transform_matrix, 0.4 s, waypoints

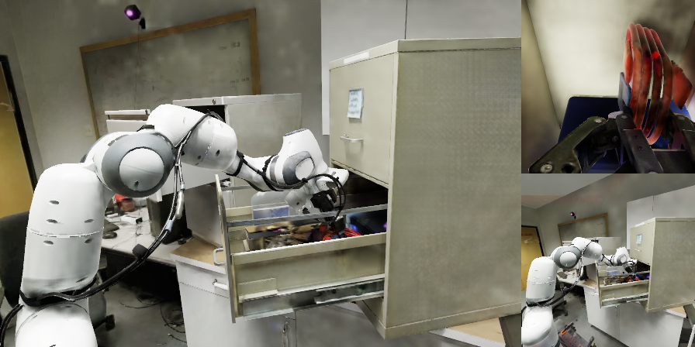R 660 -289 253, 26 -28 -93, 72 70 -1, 24. Camera -174 -568 662, 81 54 -24, 54 -84 -6
matrix: -0.646 0.718 0.257 0.660 0.663 0.696 -0.278 -0.289 -0.379 -0.009 -0.926 0.253; gripper: 0.024

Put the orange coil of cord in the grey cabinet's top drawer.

matrix: -0.756 0.572 0.319 0.625 0.523 0.820 -0.230 -0.243 -0.393 -0.007 -0.919 0.399; gripper: 0.000
